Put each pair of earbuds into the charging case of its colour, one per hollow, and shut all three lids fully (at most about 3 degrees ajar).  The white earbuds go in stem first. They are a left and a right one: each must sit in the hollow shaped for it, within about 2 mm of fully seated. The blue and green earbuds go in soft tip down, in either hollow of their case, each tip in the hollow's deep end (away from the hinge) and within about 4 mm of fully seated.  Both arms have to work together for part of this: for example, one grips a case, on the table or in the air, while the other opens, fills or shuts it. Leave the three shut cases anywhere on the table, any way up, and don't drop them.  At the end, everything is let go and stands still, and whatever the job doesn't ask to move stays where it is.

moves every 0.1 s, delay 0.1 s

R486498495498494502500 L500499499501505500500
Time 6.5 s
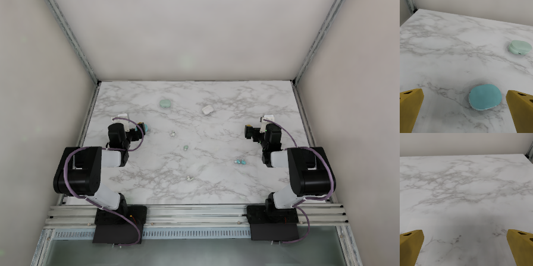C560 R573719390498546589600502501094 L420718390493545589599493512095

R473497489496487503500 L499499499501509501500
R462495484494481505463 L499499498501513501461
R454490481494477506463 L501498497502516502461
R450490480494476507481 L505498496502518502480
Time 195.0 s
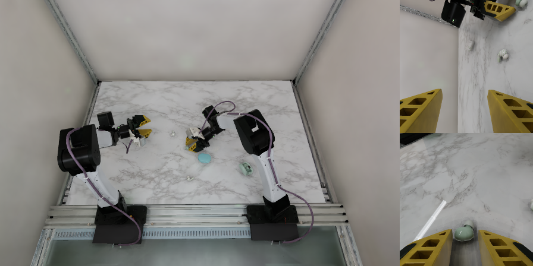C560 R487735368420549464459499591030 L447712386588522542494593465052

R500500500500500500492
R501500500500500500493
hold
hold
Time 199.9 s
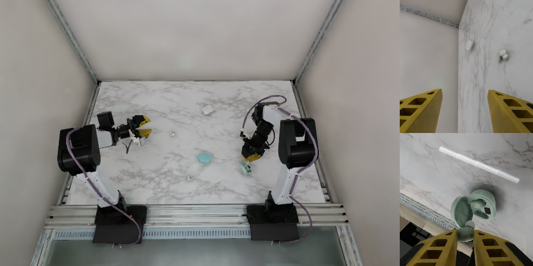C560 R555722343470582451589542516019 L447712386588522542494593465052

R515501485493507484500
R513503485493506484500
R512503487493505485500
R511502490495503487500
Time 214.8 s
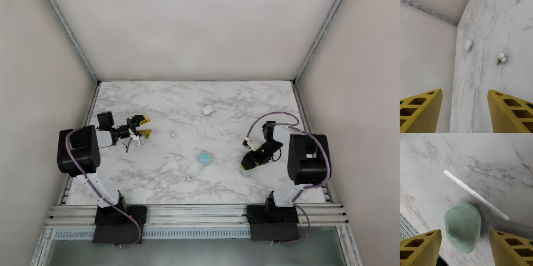C560 R556732342454586479575550543055 L447712385587524543499588453052

R511468498497500500500 L510500507473490495500
R502471504498499500519 L511499508472489495495
R492479510500499500519 L511498508472489495495
R484486513501499500510 L513497510472489495492
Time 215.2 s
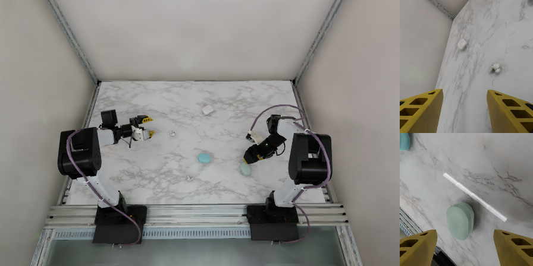C560 R558726347454587482575549544069 L451712385586530542507573432048

R480490516501499499500 L514497510472489495492
R480493519502501499500 L515497510472489496493
R480495522504503498500 L516497510472488496500
R481495525507503498500 L517496510473488496500
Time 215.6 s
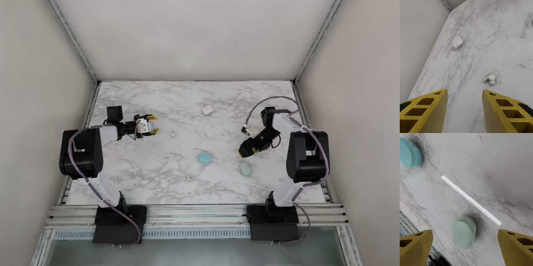C560 R553722354456588485574546549074 L456712387584537539516551416039

R480496531509503497500 L518495510473488495500
R481496534510503497500 L518495510473488495500
R481497536511504497500 L519495512473488495500
R481497535511504498500 L520497512473488496500
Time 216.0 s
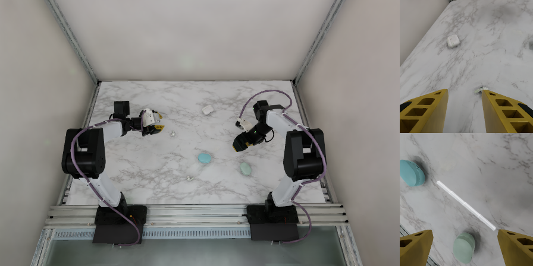C560 R548721362458590491575540552074 L462710389583543535526527407038

R480497536511504498500 L521500511472488496500
R480496538511503498500 L521504510471488496500
R480496539511503497500 L520508510469488496500
R481496539512503497500 L520511510469488496500
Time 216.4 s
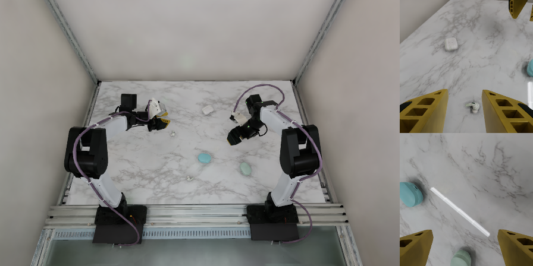C560 R543720371461592499577533555074 L469706391582547532534503406038

R481496538512503498500 L521511510469488496500
R480497538512503498500 L521510509469489496500
R479496539512503498500 L522509510470489496500
R478496540513503499500 L521509510470489496500
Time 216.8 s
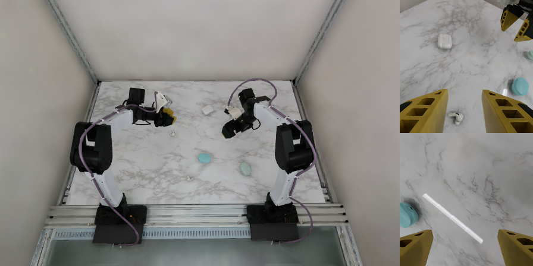C560 R538720381464593507578525557074 L476705393583550525542475413038

R478495540513503499500 L521510509470489496500
R479495540513504499500 L520510508470489496500
R478495541513504499500 L520510508470489496500
R478496541514503499500 L519510507470490496500
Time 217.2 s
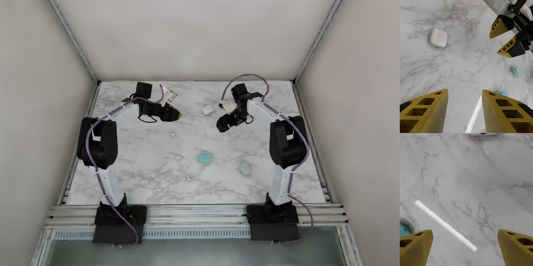C560 R533719390467593516579518559074 L482704395583552519547451427038

R477496541514503499500 L520509506470490496500
R477496542515503499500 L519509505470491495500
R477496542515503499500 L519508503471491494500
R477496543515503499500 L518508502471492493500
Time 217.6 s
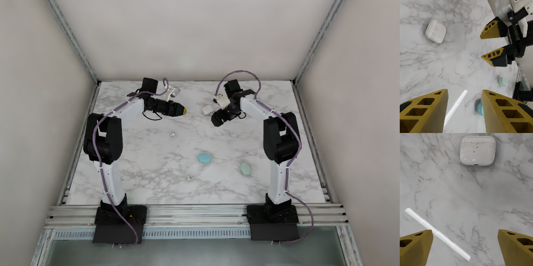C560 R528720399469592523579511560074 L486704397583554514552435445038

R477496542515503499500 L518508501471492493500
R483495533513503500500 L515507501478495494500
R484498529510503501500 L513507500479496495500
R485500527507503502500 L512507499480496495500
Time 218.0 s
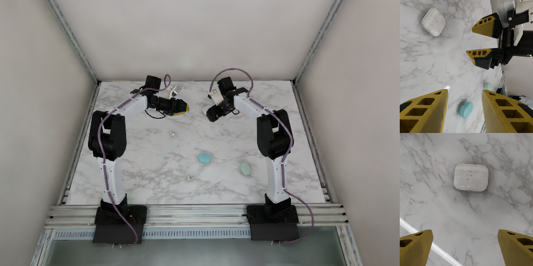C560 R523721409472591532579502561074 L489704399585553509553420470038

R483502529507503502500 L512507500481497495500
R486501521506503502500 L511508499486498496500
R487501517505502502500 L510508499488499496500
R487498517505502502500 L509508499489499496500
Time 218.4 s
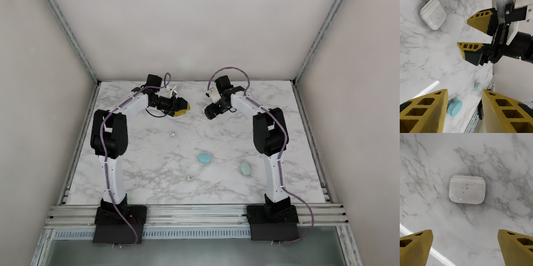C560 R521723414473590534579501561074 L490704399586551505551416485038

R486498519505502503500 L508509500489499496500
R487500517505502502500 L507509500489499497500
R488502514504502502500 L507509501490499497500
R488502514503502502500 L506508501490499497500
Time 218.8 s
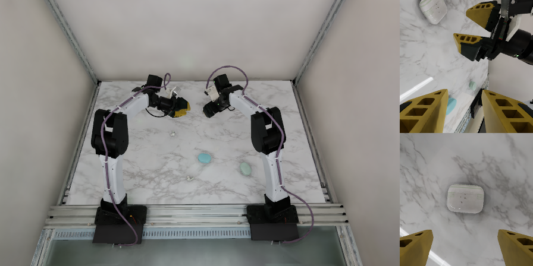C560 R519724417472589535579500561074 L490704398587550503550414494038

R488500513504502502500 L506508502491499497500
R490499511503502502500 L505508502493500497500
R492499507503502501500 L506509502496501498500
R492499506503502501500 L506509502497501498500
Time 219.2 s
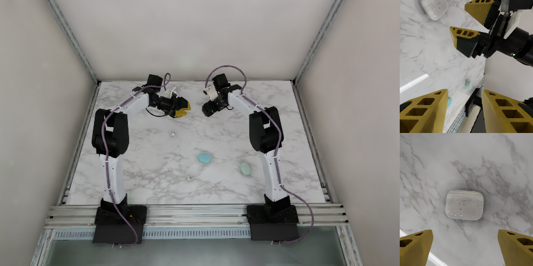C560 R518724419472589536579500561074 L491703398587549502549413500038

R493499505502502501500 L506509502498501498500
R493499505502502501500 L505509502
R494499505502502501500 L504507503
R495500504 L503503503
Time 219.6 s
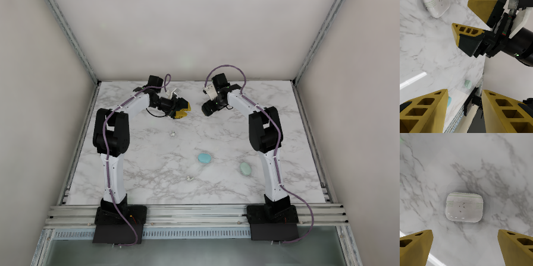C560 R517724420472589537580500560074 L491705398587548500548413503038

R496500503 L503499503
R497499504 L503496503
R498498505 L502497502
R499497504 L502498501
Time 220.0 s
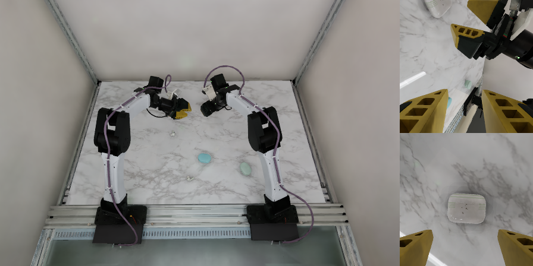C560 R516725420473589537580500560074 L492706398588548500548412503038

R499498503
R499498502
hold
hold
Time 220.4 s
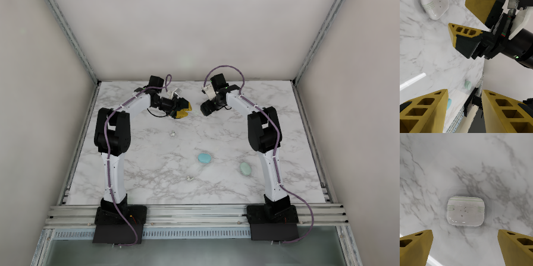C560 R516724421472588538580499559074 L492706399588547500547412502038

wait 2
R499504501500501500500
R497509503500502501500
R496516505501504501500
R496520505500505501500
R497518503500505500500
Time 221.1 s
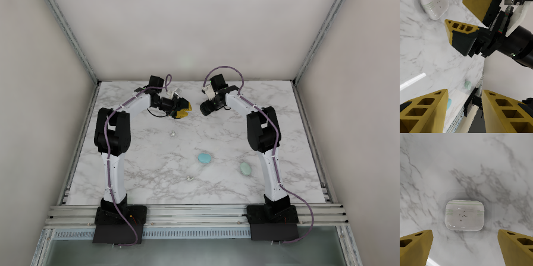C560 R515726422472587540582499558074 L492706399588547500547412502038

R498518501499504500500
R499517500
R500516500
R500516499
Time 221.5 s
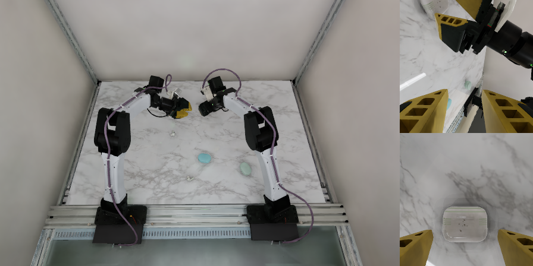C560 R514730424473587542584500555074 L492706399588547500547412502038

R501516499
R501512498
R501510498
R501510498
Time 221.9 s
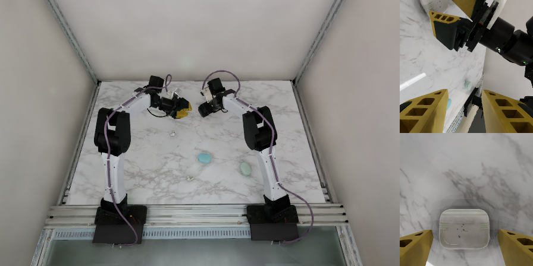C560 R514733424473587542584500555074 L492706399588547500547412502038

R501510498
R501510497
R501509497499501499495
R501507497499501499495
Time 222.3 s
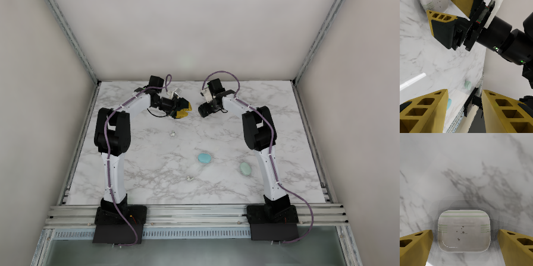C560 R514734425473587542584500555073 L492706399588547500547412502038

R501507496499501499494
R502507496
R502507496
R502507495
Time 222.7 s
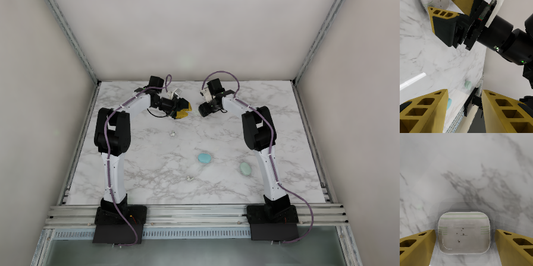C560 R513733425474587543584499554067 L492706398588547500547412502038

R502507495
R501505496
R501502499499500500495
R500499500500500500495
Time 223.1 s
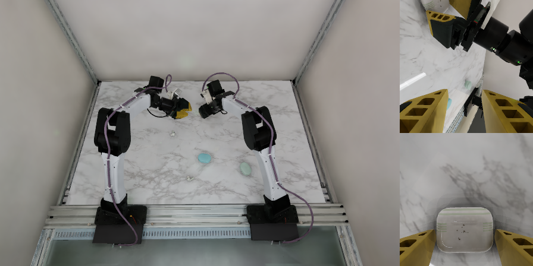C560 R514735424474587541584499554067 L492706398588547500547412502038

R500499500500499501492
R500500500500499501494
hold
hold
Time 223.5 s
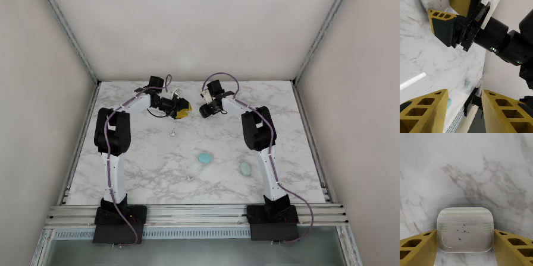C560 R514735424474587541584499554059 L492706398588547500547412502038

hold
hold
R501500500500500500495
R501500499500500500495
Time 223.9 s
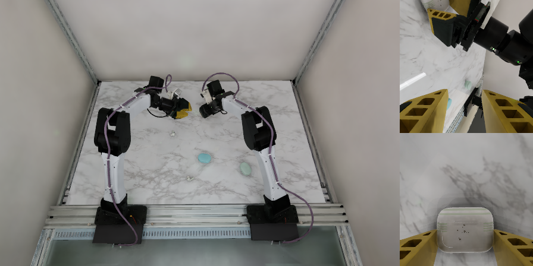C560 R514735424474587542584499554059 L492706398588547500547412502038

R500500499500500500495
R501500499499500500506
hold
hold
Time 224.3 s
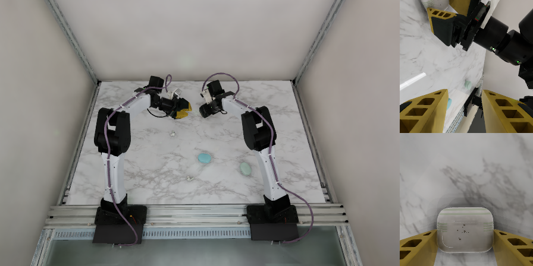C560 R514735424474587542584499554059 L492706398588547500547412502038

R500500498
R500500498
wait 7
R500493499 L495499502
R500487499 L491499503
R496476491500501505500 L492499503
R490465484501502510500 L494498502
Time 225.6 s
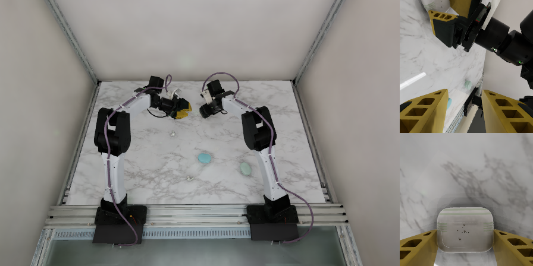C560 R514735423475588540584500554059 L492706398588547500547412502038

R489461481501503513500 L494498503
R484454477502504516500 L494498504
R478447477505504519500 L494498504
R473443474506504521500 L494497504
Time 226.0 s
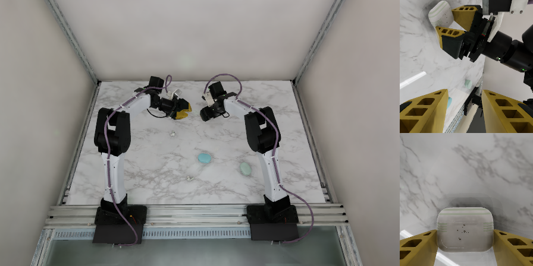C560 R514733414470589534586510551059 L492706398588548499548412503038

R475447488509504519500 L495497505
R474448491510504520500 L497498504
R476451492510505520500
R478455487508505519500 L501503499
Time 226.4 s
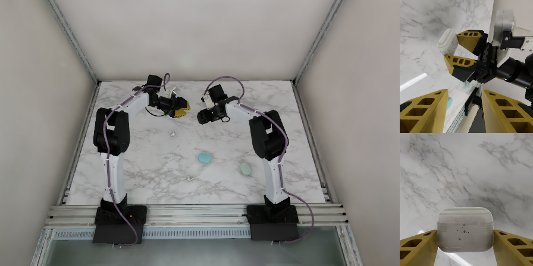C560 R509726404461586533586521547059 L490705399588548501548412501038

R477453490509504519500 L501503499
R479455498511503517500 L501503499
R482457501511503516500 L501503499
R483460502510504516500 L501503500
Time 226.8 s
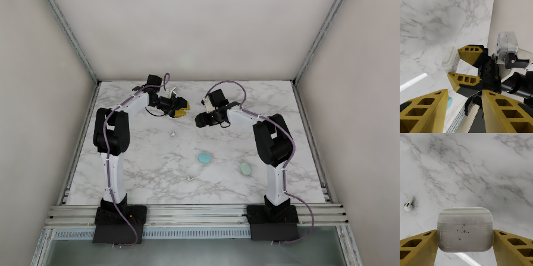C560 R506722397454582533585530543059 L490705399588548500548412501038

R484461501510503515500 L501503500
R484461501510503515500 L501503500
R484460503511502515500 L501503500
R484460503511502515500 L501503500
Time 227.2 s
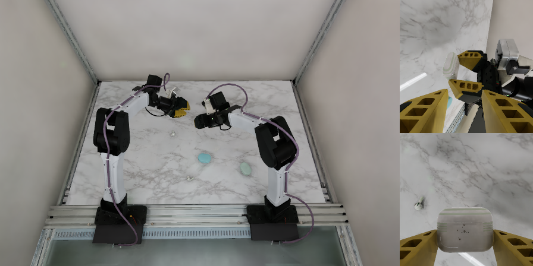C560 R505721395451580534584535540059 L490705399588547500547412501038

R485460503511502514500 L501502500
R485461503511502514500
R486462506511501512500
R487464508511501511500
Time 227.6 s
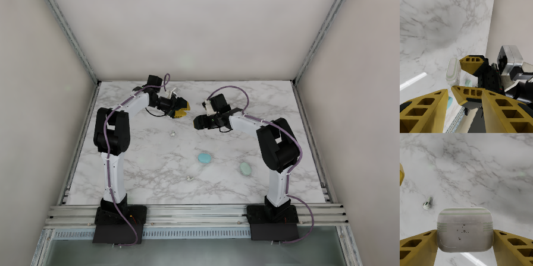C560 R503720392447577535583540538059 L490705399588547500547412502038

R489465510511500509500
R489466509511500509500
R490466509511500508500
R490466509511500508500
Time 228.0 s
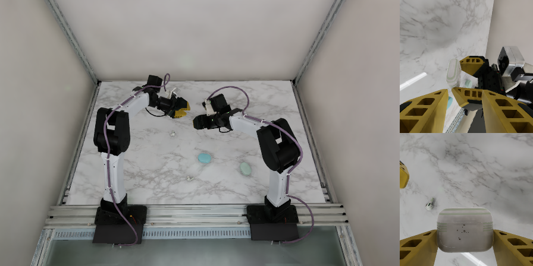C560 R503719392445576536583542538059 L490705399588547500547412502038

R491469509511500508500
R492477508509500506500
R495489506506500504500
R497498504
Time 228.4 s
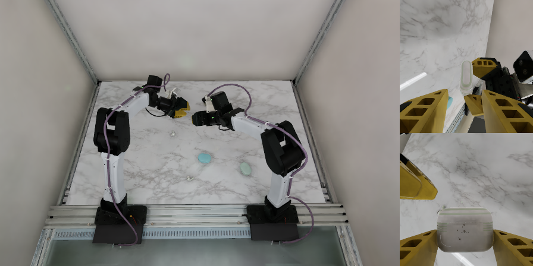C560 R501711394441569542580543541059 L490705399588547500547412502038

R499501502
hold
hold
R500502500
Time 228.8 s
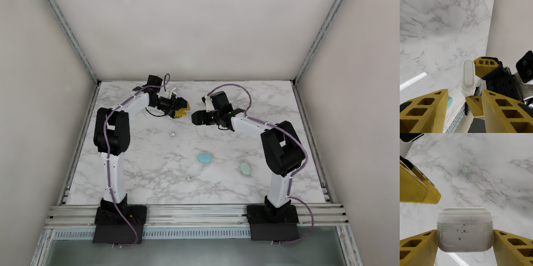C560 R500710395440567543580543542059 L490705399588547500547412502038

R500503500
R500503500
R500503500
R500502500
R500502500
R500502500
L502500500501501500500
R500501500 L505499500
L511501500502501500500
L516503499503501501500
L517504499503501501500
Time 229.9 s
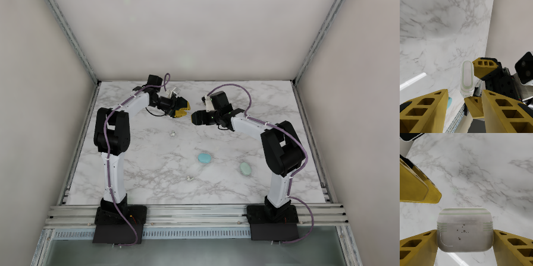C560 R500710395440567543580543543059 L491705399588547500547412501038

L516507499503501501500
L511510501
L508512502
L508514501
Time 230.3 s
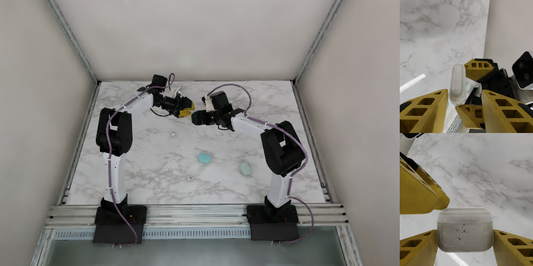C560 R500710395440567544580543542059 L496704399589546499546411498038

L510515499500500503500
L510515498500500503500
L509514497500500503500
L507511498
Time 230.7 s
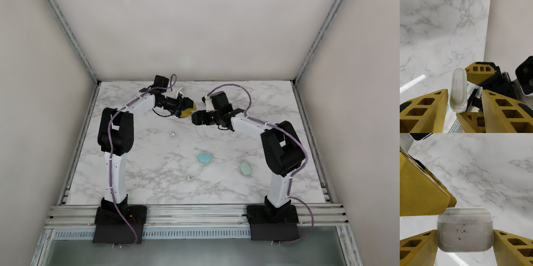C560 R500710395441568544580543542059 L498706399589546499546411499038

L505510499
L504510499
L504509499
L503509499501500502495
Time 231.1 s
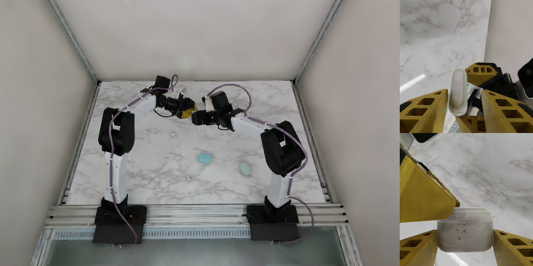C560 R500710395441568544580543542059 L499706399589546499546411499038

L503509499501500502495
L503508499502500502492
L503507498502500502492
L502505499501500501492
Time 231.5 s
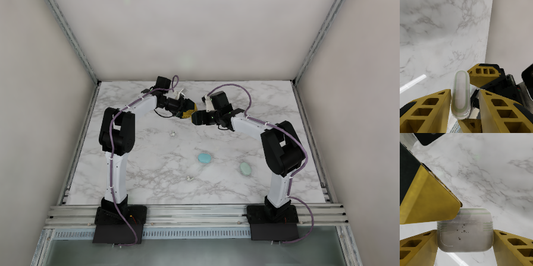C560 R500710395441568544580543542059 L499707399588547499547412499032

L500502500501500501492
L499499501501500500492
L500498500500500500492
L500498500500500499492
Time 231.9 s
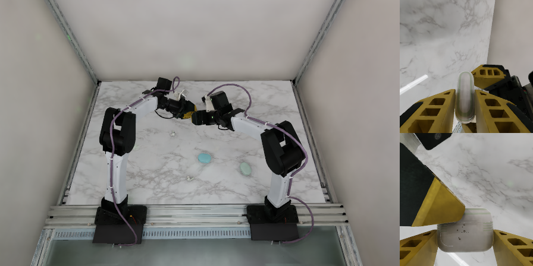C560 R500710395441568543580543542059 L499709399587549500549413498021

L500498500500500499495
L500498500500500500495
L500498500500500500506
hold
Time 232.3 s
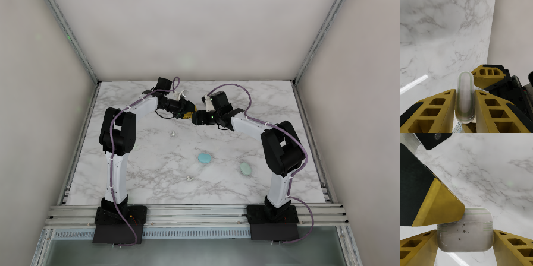C560 R500710395441568543580543542059 L499709399587549500549413498021

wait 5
R500500500504502503500 L499499501497498497500
R500501500507504505500 L497499502493496495500
R500501500512507507500 L497499502488493492500
R500500499516510509500 L497497502484492489500
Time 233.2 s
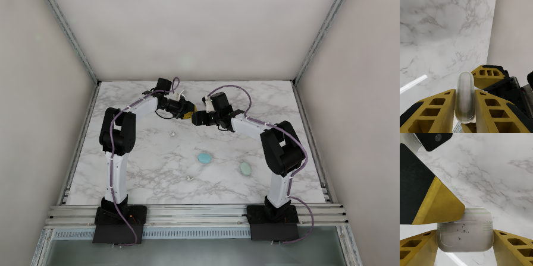C560 R500711395440567544580543542059 L499710399587548500548413500021

R501496499519512510500 L499493502482491486500
R501490501521513511500 L500487503483492484500
R502487502522514511500 L501485504483492483500
R502485503523514512500 L501483504483492482500
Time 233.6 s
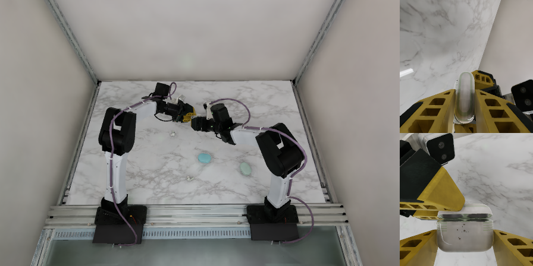C560 R499715394439554559579545541059 L498713399590543502542412522021

R501486503523514512500 L501484503483492482500
R500487503524514513500 L499485503484492483500
R500486503524513514500 L499484503484492484500
R502484502524514515500 L499483503484492484500
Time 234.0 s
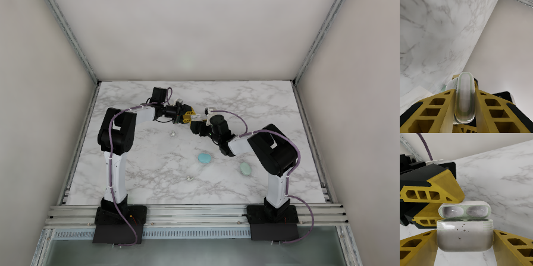C560 R499716394444538574581543540059 L497714400594533506527414542021

R503483501524514515500 L501482503484492484500
R504483500523514515500 L501482502485493483500
R506483499517511512500 L503482500490496486514
R508484497512507508500 L505483498496500490512
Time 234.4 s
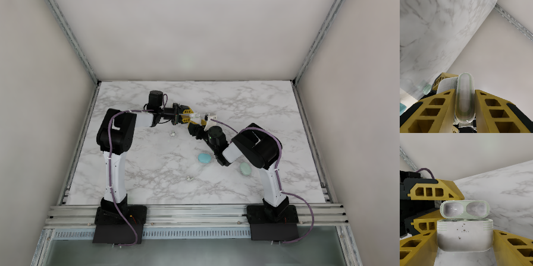C560 R497716395449516585581543540059 L496714402596524514511421560023

R509485497507505505500 L506485497500503493507
R509489497505504503500 L505492494500504496500
R509495496503503502500 L505496494500503497500
R509497496502503501500 L504497494500503498500
